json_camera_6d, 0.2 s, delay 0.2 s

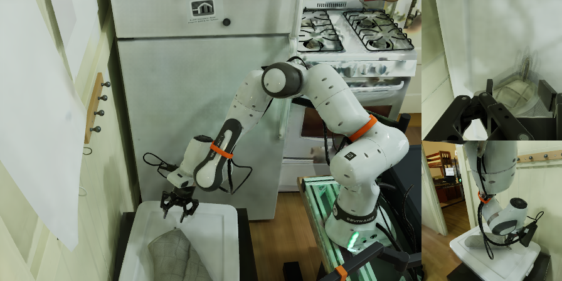R -142 291 1572, -34 87 36, 94 28 21, 62. Camera 1460, 0 -76 -65
{"arm": {"position": [-0.142, 0.291, 1.572], "rotation": [-0.086, -0.406, 0.910, 0.936, 0.280, 0.213], "gripper": 0.062}}

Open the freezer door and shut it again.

{"arm": {"position": [-0.138, 0.287, 1.569], "rotation": [-0.080, -0.402, 0.912, 0.939, 0.276, 0.205], "gripper": 0.062}}
